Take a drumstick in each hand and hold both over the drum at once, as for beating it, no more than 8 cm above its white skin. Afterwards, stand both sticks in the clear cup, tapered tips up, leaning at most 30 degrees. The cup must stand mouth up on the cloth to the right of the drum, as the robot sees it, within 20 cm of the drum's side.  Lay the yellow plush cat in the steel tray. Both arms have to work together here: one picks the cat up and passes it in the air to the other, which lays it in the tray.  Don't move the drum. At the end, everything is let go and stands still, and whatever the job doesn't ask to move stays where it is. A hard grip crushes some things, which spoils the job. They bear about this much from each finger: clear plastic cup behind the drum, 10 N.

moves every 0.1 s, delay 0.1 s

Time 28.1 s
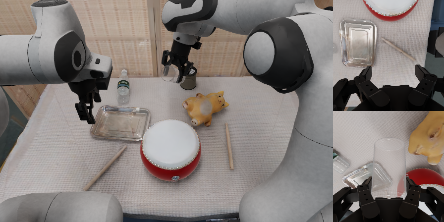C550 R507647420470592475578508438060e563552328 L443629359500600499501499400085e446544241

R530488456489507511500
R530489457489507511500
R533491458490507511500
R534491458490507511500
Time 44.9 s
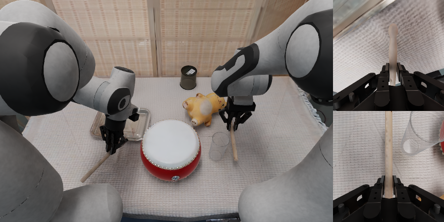C550 R568676381500597474400503508015e570540306 L443679356473589462581500442015e448538297

R492431491500500504490 L500432487
R481435486499497507490 L508434486498500497490
R470439484499494510490 L516436487498499494490
R459456478499491513490 L526451488496497491490
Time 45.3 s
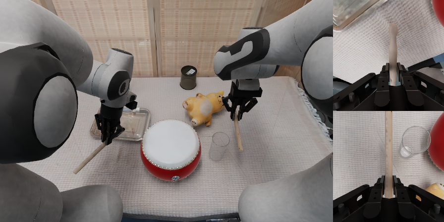C550 R566660380499597474400501508015e569537294 L444662356473589462582500443015e451536284

R452472474498488515490 L533465488495496489490
R449484471498487515490 L536477488494495488490
R449492469498486515490 L540486489493494487490
R449494468498486516490 L543491490492494487490
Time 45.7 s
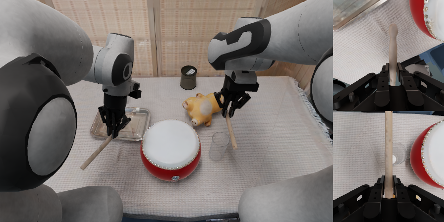C550 R553655375491595471401490497014e568536288 L453655356483590459585492448015e452536280

R449494467499486516490 L546494491491493486490
R461492472499489513490 L536496492492495489490
R462491472500489513490 L537496493492494489490
R459491471500489514490 L541495493492493488490
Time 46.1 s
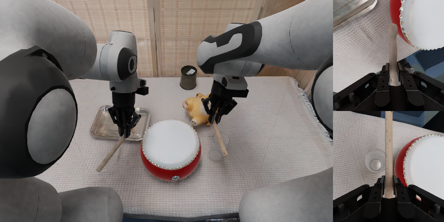C550 R541656369485593468403480486014e567536287 L464656356495588453587481454015e452536284

R456491470500488515490 L545494493492492488490
R463491472500490513490 L538493493493493490490
R466491474500490512490 L535492493494494491490
R470490476500491511490 L531492493494495491490
